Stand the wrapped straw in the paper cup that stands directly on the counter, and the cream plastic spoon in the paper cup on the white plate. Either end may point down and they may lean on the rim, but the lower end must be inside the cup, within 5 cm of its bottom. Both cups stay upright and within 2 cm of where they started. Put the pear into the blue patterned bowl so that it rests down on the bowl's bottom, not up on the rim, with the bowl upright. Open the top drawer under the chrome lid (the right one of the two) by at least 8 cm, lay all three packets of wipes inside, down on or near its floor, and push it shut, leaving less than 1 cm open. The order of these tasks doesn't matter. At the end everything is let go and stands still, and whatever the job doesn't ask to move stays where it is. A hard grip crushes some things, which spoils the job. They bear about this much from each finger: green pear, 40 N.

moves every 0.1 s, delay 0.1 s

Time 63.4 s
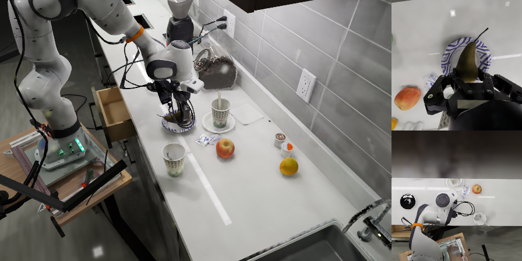C543 R486708493500600500470500595065e398568473

R496506500
R496506500
R496503500
R496500500
R496498500
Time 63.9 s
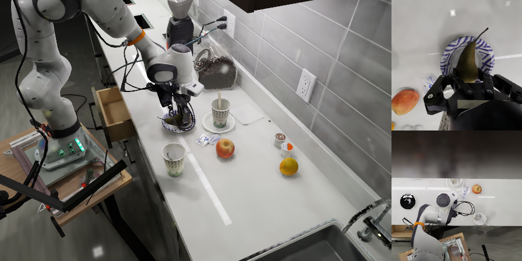C543 R486711492500600500470500595065e401569472

R496497500
R496497500500500500514
R496497500500500500512
R495497500500500500512
R496497500500500500505
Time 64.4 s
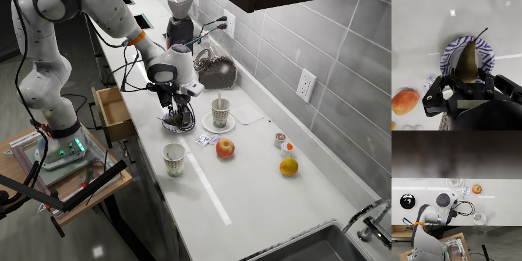C543 R486711492500600500470500595074e401569472

R496497500
R497497501
R498498501
R499499501
R499500502
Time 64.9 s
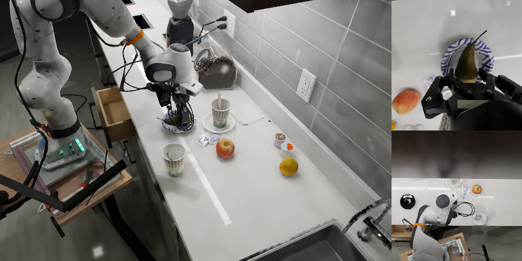C543 R485710492500600500470500595077e400568473

R500501502
R500501502
R500501502
hold
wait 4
R501478500
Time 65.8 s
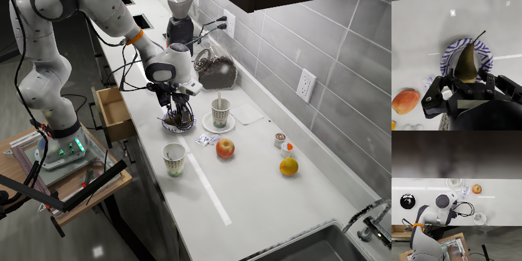C543 R485710492500600500470500595077e399568473

R501456499
R508450489500494500487
R514451479499488500487
R520468468499484501490
R524485459500481502500
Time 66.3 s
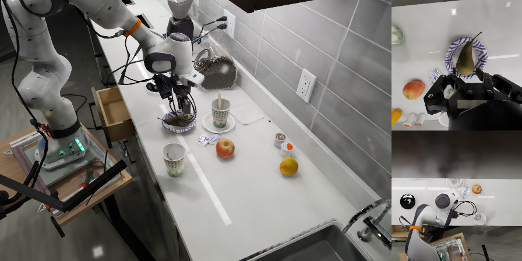C543 R488699491502600500466500594063e393565473

R527497457500481502500
R529503456500480503500
R532507458500480503500
R534508458500480503500
R532515462500478503500
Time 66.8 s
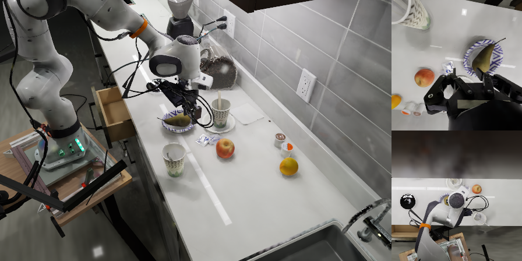C543 R496696476502600501446500584063e395566470

R527519467499478503500
R523521473499480503500
R517522480498484502500
R514521484498488502500
R512519487498490501500
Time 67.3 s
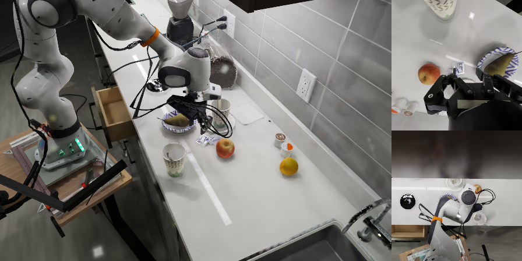C543 R502702468500600502429498571063e404570466

R512516489498492500500
R512514489498493499500
R511513488498494499500
R511513488498494499500
R510513488498494499500
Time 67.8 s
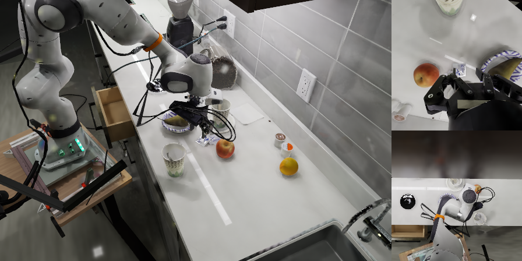C543 R503707467499600502425498566063e408572465

R510510488498495499500
R510508489498495500500
R510505489498496500500
R509504490498497499500
R508503490498497500500
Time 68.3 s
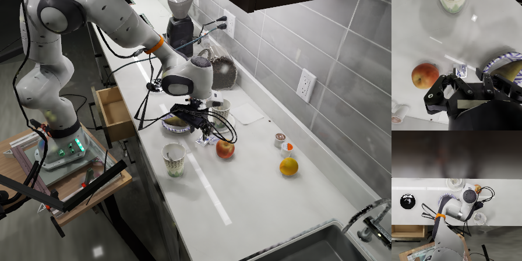C543 R504709467499600502423498564063e409573465

R508503490498497500500
R507503491
R505503494
R502502498
hold
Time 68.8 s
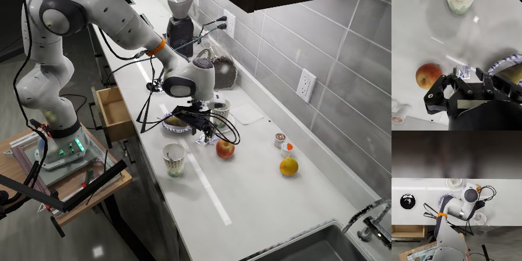C543 R506710464499600501422499562063e411574464

hold
R499498501
R499498501
R498498501
R498499501
R498499501
R498499501
R498499501
R498499501
R498499501
R498499501
R498499501
R499499501
R499498501
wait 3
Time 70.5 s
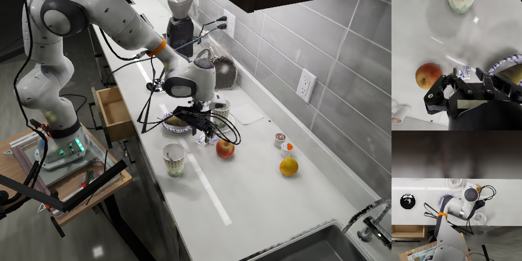C543 R506710464499600501422499562063e411575464

hold
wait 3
R499507499500503499500
R500513498500505499500
R500514498500505499500
R502517498500504499500
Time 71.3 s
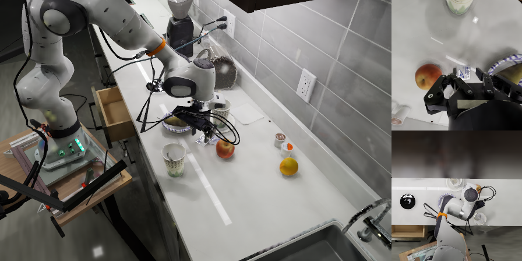C543 R505710464498600501423498563063e411575464

R504518498500503498500
R506517498500502498500
R507517498500502498500
R507517498500502497500
R508516497500501497500
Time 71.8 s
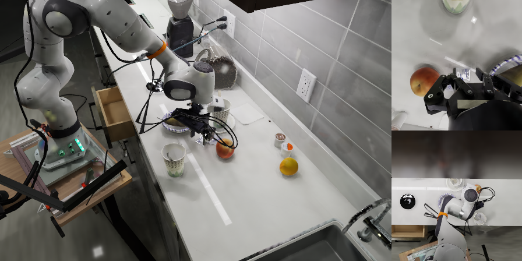C543 R504713464497600501424497565063e413576464

R507516497500501497500
R507514497
R507513498
R507511498
R507510498
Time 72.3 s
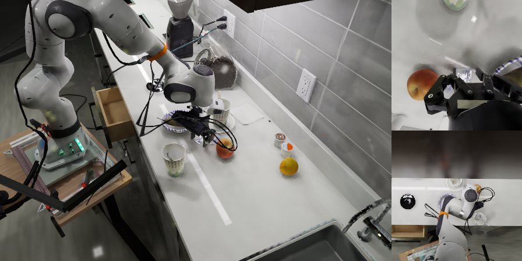C543 R504716464497600502424497565063e414577463

R507509497
R507509497
R505508498499501498479
R503506498499501499479
R500500500500500500500
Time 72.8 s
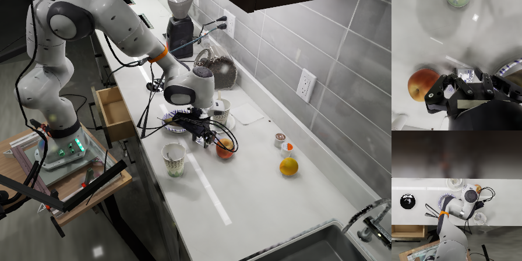C543 R506717464500600501424499565055e415577463

R500500500500500500510
R499500501500500500512
R499500501500500500511
R499502500
R499503500500500501500
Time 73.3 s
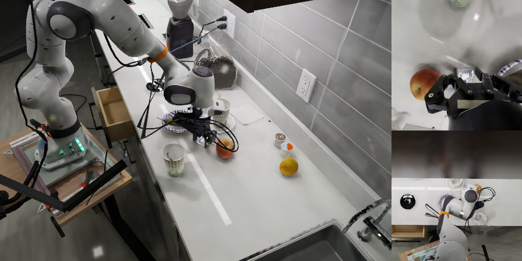C543 R506717463500600501424499565060e415577463

R499503500500500501483
R500502500500500501483
R499502500500500501486
R497503501500500502495
R497503501500500502494
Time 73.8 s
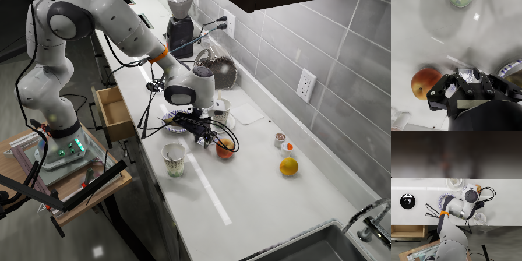C543 R507717463501600501424500565048e415577463

R497503501500500502494
R497503501
R497503501
R497503501
R497503501
R497503501
R497503501
R497503501
R497503501
R497503501
R497503501
R497503501
R497503501
R496483508500500502460
R494462515499501502490
R492455527499502501490
R491451535499503499490
R489454540499504499490
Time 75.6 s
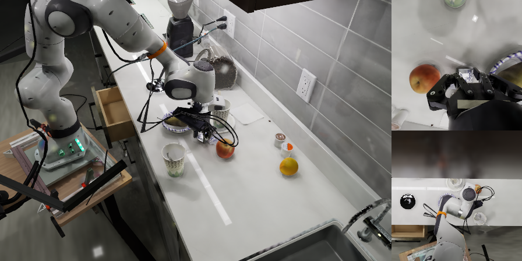C543 R506712468499600500425499566048e412575465

R484461542499505499490
R482466541499505499490
R481469541499505499490
R481470540499504499490
R481469539499504499490
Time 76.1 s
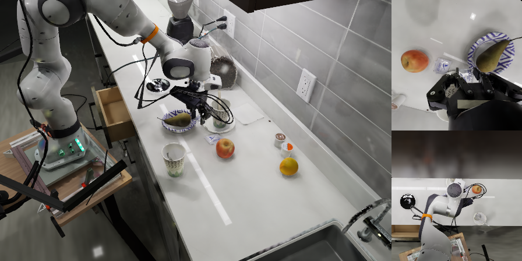C543 R503702485500600499428501569048e405571471

R482469539499504499490
R482469538498505498490
R481470539498505498490
R480470538498505498490
R478472536498504499490
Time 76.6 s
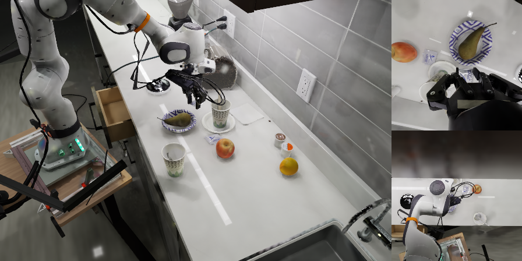C543 R498694502502600498431503572048e399568475

R476473535497504499490
R474475534497504498490
R471477533497504498490
R468479532497505498490
R467480530497505498490
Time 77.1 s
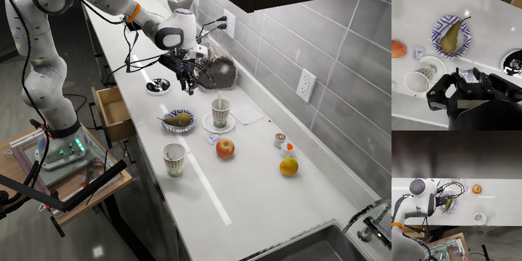C543 R491689518502600496434505575048e393566479

R464483527497505498490
R462485525497504498490
R461486524497504498490
R459487523497504498490
R458488522497504497490
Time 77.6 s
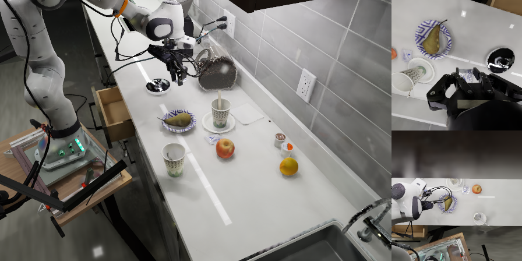C543 R478686532503600494438507578048e387564481

R458489521497504497490
R457489520497504497490
R458490519497504497490
R458490519498505498490
R457492517498505498490
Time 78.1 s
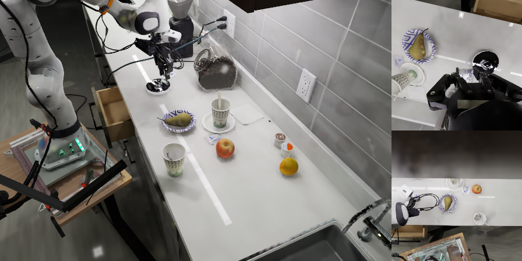C543 R463686543504600491442510581048e380563482

R456494515498505498490
R454495515498505498490
R453497512498505498490
R452498510498505498490
R451499507499505498490
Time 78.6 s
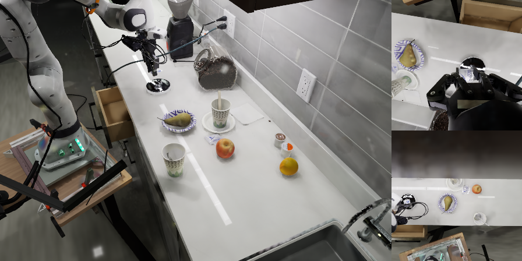C543 R447688552506599488445513583048e374562483

R451501504499506498490
R451503501499506498490
R453504499499506498490
R453506497500505498490
R454507496500505497490
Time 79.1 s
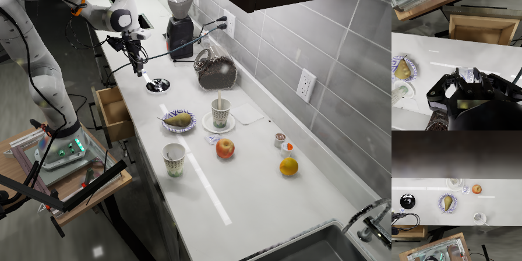C543 R429691555505599485450516585048e368562483

R455508496500505497490
R456509497501505496490
R456509497501505497490
R457509497501505497490
R458511497501505497490
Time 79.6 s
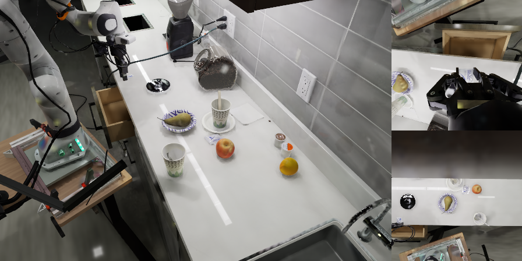C543 R410697555506598482454519587048e362562482

R459513498501505496490
R459514498501505496490
R464522498501504497490
R470529499502504498490
R475535500502504499490
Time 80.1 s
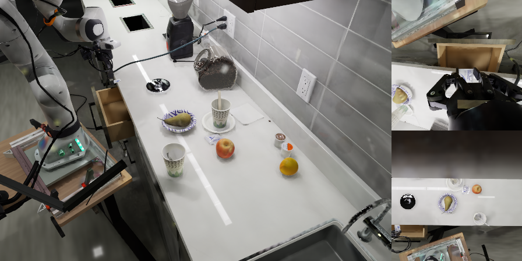C543 R394704554508598480458521588048e360562482

R485542501501503499490
R493547503
R498550504
R498553506502502504490
R497554507502502505490
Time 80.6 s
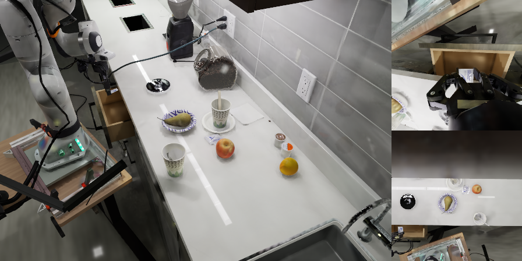C543 R390719552513597480460524588048e373565491

R498553509502503505490
R497553510501503505490
R498550511501503504490
R499545512501502502490
R500537512
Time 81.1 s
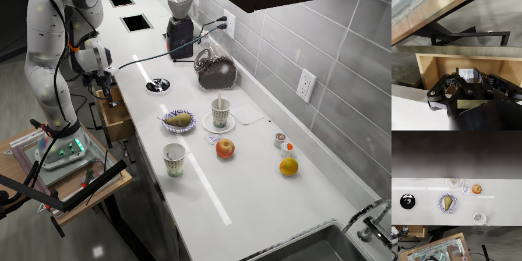C543 R389738551509598480460522589048e395574505

R501530512
R503523512
R504518512
R505514511
R505512510
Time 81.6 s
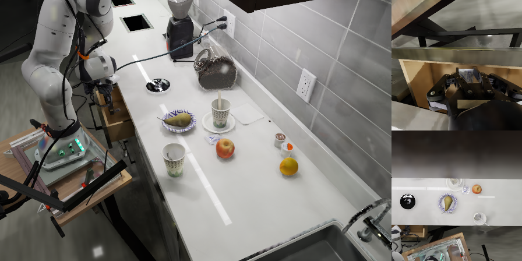C543 R387748551508597479460522589048e401583514

R505510510
R505509510
R505509510
R505508510
R505505509
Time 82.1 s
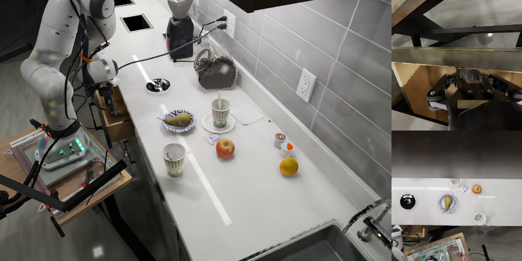C543 R388753552509597479460522589048e403587518

R505502509
R505500510502501500514
R505498510502501500514
R505498509502501500514
R504498507502501500506
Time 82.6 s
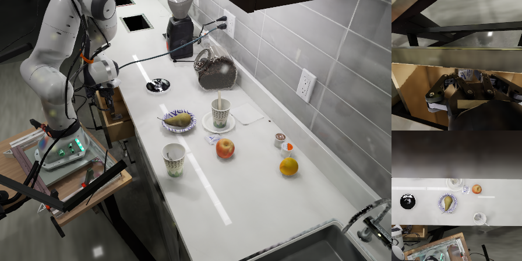C543 R388754553508598480461522589059e404588519

R503498504
R501499502
hold
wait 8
R500477499
R499454499
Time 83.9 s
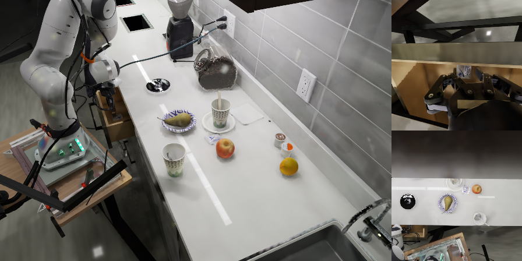C543 R389753554508598481461521590062e403587517

R499433497
R502420491499498498500
R506415485498497496500
R508415480497496496500
R511417477497496495500
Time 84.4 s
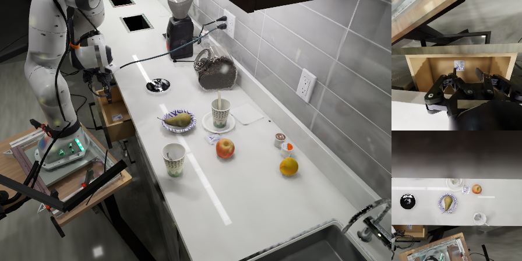C543 R386732559503599484463516592062e392574503

R515419476497496494500
R529429468498502493460
R541438462500509493460
R545457459501513494460
R543472459502514497460
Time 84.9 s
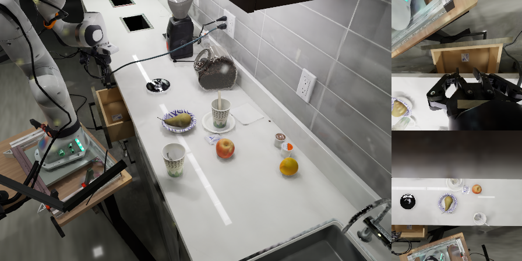C543 R394706554506598483470518594042e360563483

R538484461502514499463
R535490463501514500474
R535492465501515501484
R535493467502515501494
R535493468502515501500
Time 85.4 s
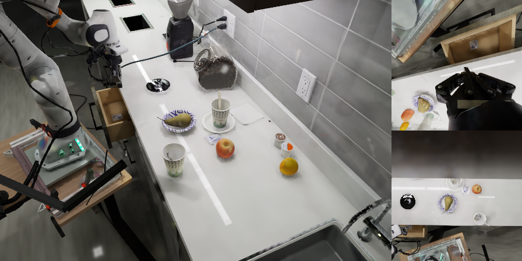C543 R411700542507599486492514599000e350563475

R535493468502514501500
R535493469503514501500
R536494470503514501500
R537494470503514500500
R537494471503514500500
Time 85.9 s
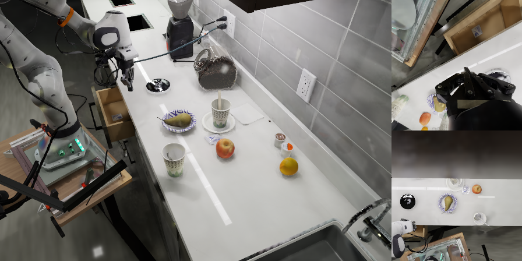C543 R426697531505599489514510599000e350563475

R538494471503514500500
R539494472503514500500
R540493473503514500500
R541494474502514500500
R542495475502514500500
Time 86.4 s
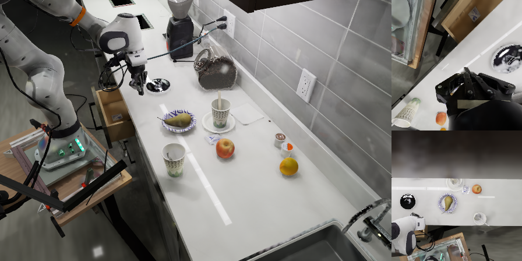C543 R440695520505600493535505594000e352563476

R542496476502514501500
R542497477503515501500
R543498478503516501500
R543498478503516501500
R543499478503516501500
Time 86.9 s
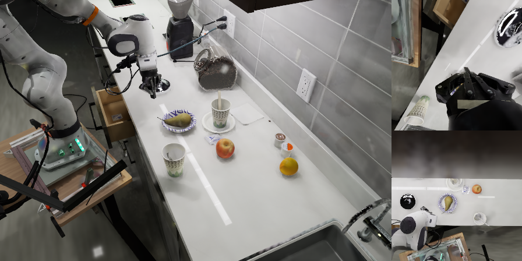C543 R455691509506600496553500585000e358562477

R544499477503516502500
R544500477503516502500
R545501477503516502500
R545502477503516501500
R545503477503516501500
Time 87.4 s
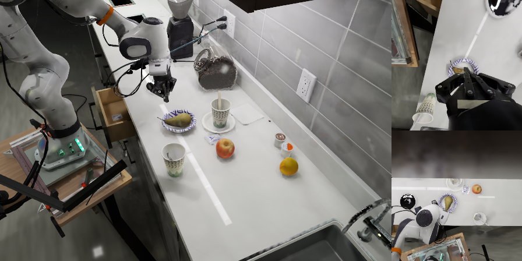C543 R471689499507600500570495571000e368561476

R545505477503516501500
R545506477503515501500
R545507477503515502500
R546508477503516502500
R546509477503516501500
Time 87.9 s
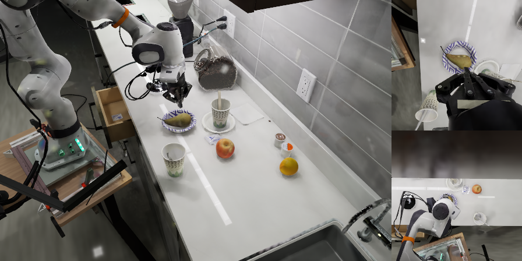C543 R486688489509600503584491554000e380562474

R546510477504516501500
R546512477503513501500
R546513477502509502500
R546514478502507502500
R547515478501504502500
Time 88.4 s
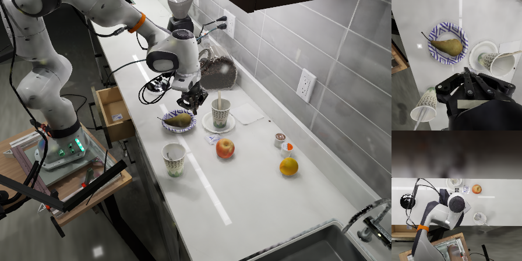C543 R502689479511599505592488537000e392565471

R546515478501502503500
R546515477500500503500
R545520481500499504500
R542524486500498504500
R538527490501497505500
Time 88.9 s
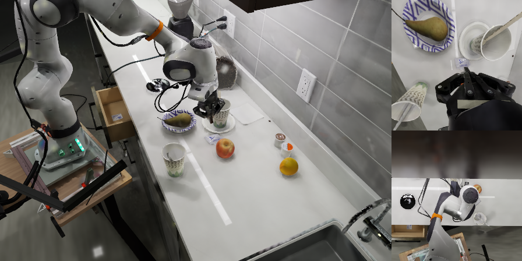C543 R518693470513599504594486532000e405571467

R530524495501497505500
R522524500500497505500
R515523504500496504500
R509522507500496504500
R507520508500497504500
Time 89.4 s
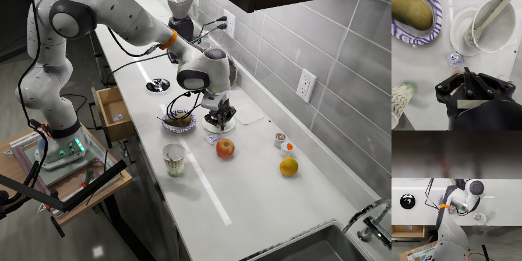C543 R527700467512599505594487532000e416578465

R506518509500497503500
R506516508500497503500
R506515508500497503500
R506515507500498502500
R505515507500498502500
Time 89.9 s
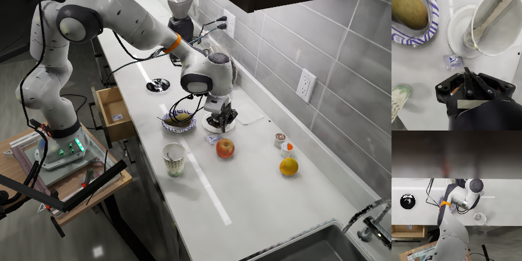C543 R529704469511599505594488533000e419580465

R504513506
R504511506
R503508505
R503507505
R502507504
